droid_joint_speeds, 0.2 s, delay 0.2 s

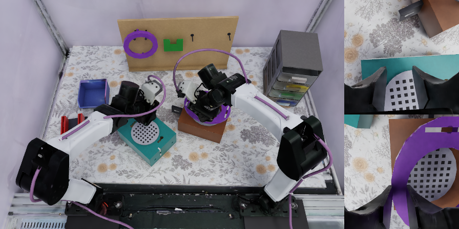R joints 33 97 80 -52 -15 -33, 290 -79 147, 15 43 -89, 94 -34 0, 21. L joints -27 81 49 -12 13 11, 318 112 126, 54 -51 -67, -68 -73 1, 38. Camera -173 12 972, 50 2 -87, 1 -100 -2

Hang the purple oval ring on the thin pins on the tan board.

[0.00, -0.01, -0.01, 0.04, 0.02, -0.02, 1.00, 0.00, 0.00, 0.00, 0.00, 0.00, 0.00, 0.56]
